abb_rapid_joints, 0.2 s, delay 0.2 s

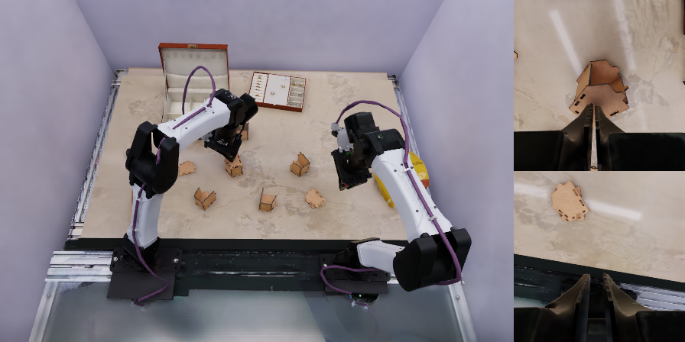R joints 14 69 64 -70 0 -1, 198 -254 158, 23 7 -97, 26 -97 0, 14. L joints -37 119 100 -77 -13 -110, 314 79 82, 4 23 -97, 96 -29 -3, 3. Camera -193 -7 960, 47 0 -88, 3 -100 2
T_ROB_R: MoveAbsJ [13.8,69.0,63.8,-70.2,-0.2,-1.1], vmax, fine, tool0;
T_ROB_R: g_MoveTo 14.1;
T_ROB_L: MoveAbsJ [-37.0,118.6,99.8,-77.0,-12.5,-110.1], vmax, fine, tool0;
T_ROB_L: g_MoveTo 2.5;

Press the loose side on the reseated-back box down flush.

T_ROB_R: g_MoveTo 14.0;
T_ROB_L: MoveAbsJ [-36.9,121.2,95.3,-74.7,-13.1,-110.2], vmax, fine, tool0;
T_ROB_L: g_MoveTo 2.4;
